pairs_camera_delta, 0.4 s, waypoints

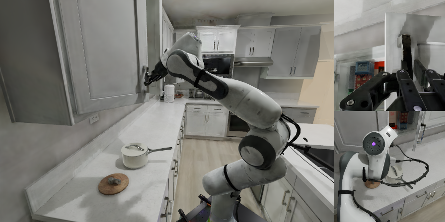R -107 -152 835, -64 43 63, -61 21 -77, 14. Camera 723, 0 -96 -27

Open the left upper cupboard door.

position x=+62 y=+34 z=-115 rotation rx=+1.0 ry=+12.0 rz=+4.1 grip=-13
